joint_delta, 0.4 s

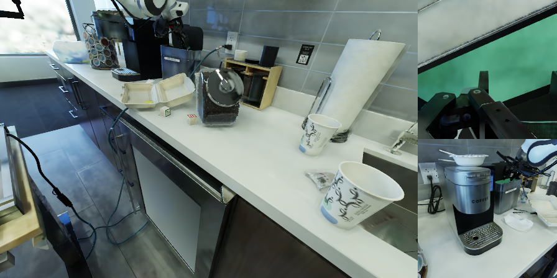R joints 6 40 0 -73 -7 149 28, 878 92 212, 59 2 -81, 24 95 19, 56. Camera 202 -706 298, 64 54 -55, 68 -72 9

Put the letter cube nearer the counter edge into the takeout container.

R428418574378492584268509
